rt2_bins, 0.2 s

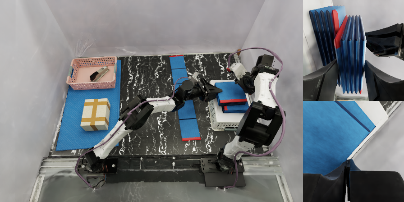R 333 -449 163, 45 2 -89, 64 -71 30, 0. L 338 -316 145, 31 -95 -3, 0 -3 100, 41. Camera -200 -12 960, 52 4 -85, 0 -100 -5

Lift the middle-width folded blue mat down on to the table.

0 128 128 128 128 128 128 255 128 127 127 126 127 128 181
